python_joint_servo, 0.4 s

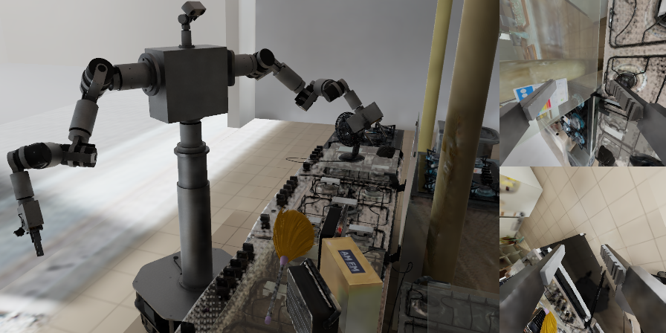R joints 126 -59 115 61 22 -83 -122, 397 -789 166, 46 -2 -89, -89 4 -46, 42. L joints -118 -46 124 -94 -21 71 33, 589 642 301, 57 24 -78, -69 -37 -62, 62. Torso joints 141. Base. Head 34 46. Camera 1708 -1043 870, -72 60 -34, 64 77 0
right.servo_j([2.199, -1.037, 2.003, 1.056, 0.388, -1.445, -2.137])
right.gripper.move(0.042)
left.servo_j([-2.064, -0.807, 2.156, -1.644, -0.363, 1.245, 0.568])
left.gripper.move(0.062)
torso.move(0.141)
base.move(0.000, 0.000, 0.000)
head.move(0.600, 0.797)

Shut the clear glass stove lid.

right.gripper.move(0.041)
left.servo_j([-2.311, -0.877, 2.191, -1.489, -0.338, 1.209, 0.651])
left.gripper.move(0.075)
